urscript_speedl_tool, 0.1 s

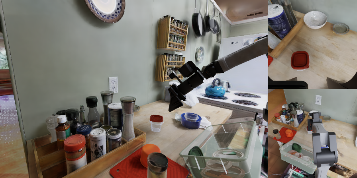R 199 215 604, -70 67 26, 34 -1 94, 74. Camera 336, 0 19 98, 100 -1 0

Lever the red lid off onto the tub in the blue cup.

speedl(in_tool([0.065, -0.083, 0.121, 0.19, -0.10, -0.18]), a=5)
rq_move(0)
